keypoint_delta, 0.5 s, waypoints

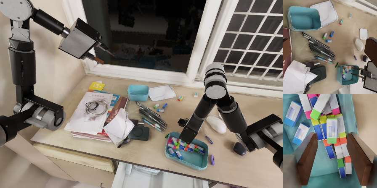R 195 546 296, -5 100 4, 61 0 79, 29. L -152 289 533, 66 70 26, 75 -63 -22, 74. Base. Camera 629, 0 69 72, 100 0 0

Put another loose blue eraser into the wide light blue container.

R487494529484498505504501499 L500500500501500501500500501 B500500500
